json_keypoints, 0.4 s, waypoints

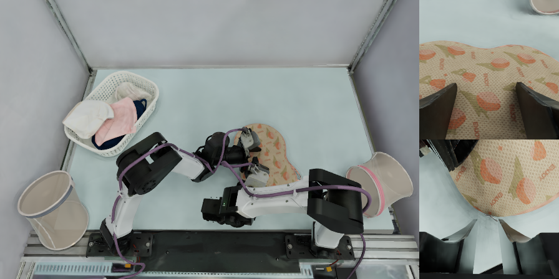R 133 -94 46, 62 -31 -72, -43 -90 2, 28. L 278 -146 70, 20 -96 -19, -97 -22 9, 77. Camera -174 1 963, 51 3 -86, 2 -100 -2
{"right": {"points": [58.7, -57.1, 132.6, 143.2, -72.7, 45.4, 122.3, -116.1, 46.2]}, "left": {"points": [253.9, -31.0, 93.1, 231.0, -157.1, 74.7, 325.5, -135.4, 65.8]}}

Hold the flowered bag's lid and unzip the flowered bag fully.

{"right": {"points": [63.0, -57.5, 120.8, 147.1, -72.5, 33.1, 126.1, -115.7, 33.6]}, "left": {"points": [247.7, -24.1, 76.0, 223.4, -148.4, 48.6, 317.8, -125.3, 35.5]}}
